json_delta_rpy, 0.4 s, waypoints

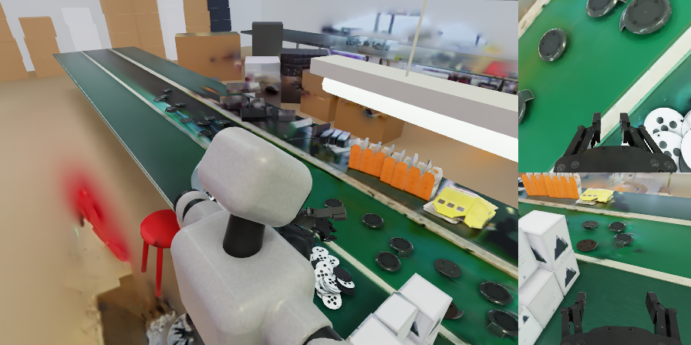R 259 -443 225, 90 34 -28, 35 -94 -1, 72. L 501 168 89, 73 -23 -64, -59 -68 -43, 23. Camera -211 -349 868, 50 70 -52, 81 -58 0

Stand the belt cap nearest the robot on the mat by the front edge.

{"left": {"position": {"x": 15.7, "y": -29.6, "z": -5.0}, "rotation": {"roll": 11.8, "pitch": 0.8, "yaw": -13.4}, "grip": 0.33}}
